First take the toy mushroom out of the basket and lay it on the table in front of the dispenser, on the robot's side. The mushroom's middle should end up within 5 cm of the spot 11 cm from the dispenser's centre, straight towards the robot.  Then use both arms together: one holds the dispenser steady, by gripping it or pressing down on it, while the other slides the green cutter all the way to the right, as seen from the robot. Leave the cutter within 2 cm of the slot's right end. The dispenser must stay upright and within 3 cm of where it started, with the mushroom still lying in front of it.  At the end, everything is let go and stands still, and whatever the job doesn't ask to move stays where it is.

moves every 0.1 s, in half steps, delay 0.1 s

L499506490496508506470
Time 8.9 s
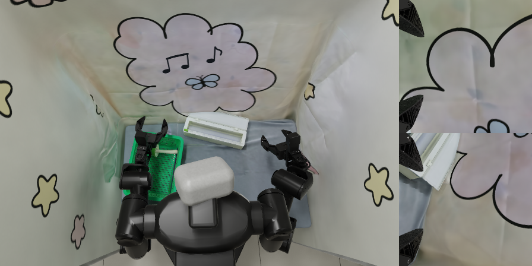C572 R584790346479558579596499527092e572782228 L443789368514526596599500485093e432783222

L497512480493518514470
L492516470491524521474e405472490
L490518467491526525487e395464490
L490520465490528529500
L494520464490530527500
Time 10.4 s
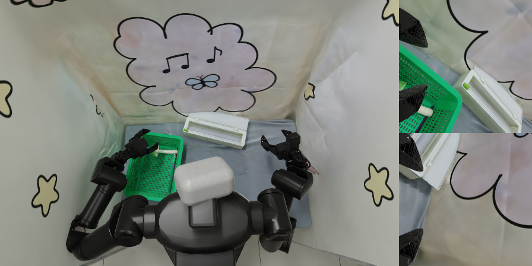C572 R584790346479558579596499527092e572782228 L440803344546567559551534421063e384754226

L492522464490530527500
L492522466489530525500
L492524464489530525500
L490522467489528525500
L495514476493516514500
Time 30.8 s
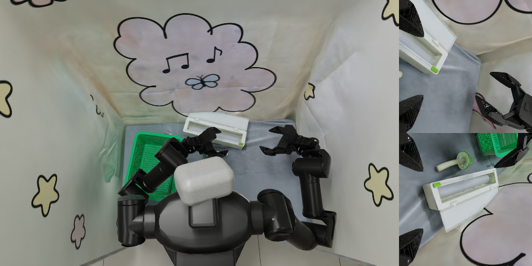C572 R574800340441571539555500583092e607766232 L531798336576559526531501405093e428781269

hold
hold
hold
hold
hold
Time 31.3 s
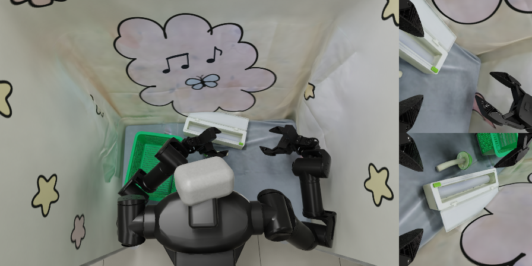C572 R574800340441571539555500583092e607766232 L531798335576559526531500405093e428781269

hold
hold
hold
hold
hold
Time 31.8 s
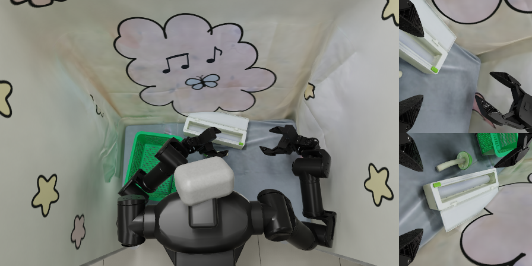C572 R574800340441571539555500583092e607766232 L531797335577559526531500405093e428781269

done
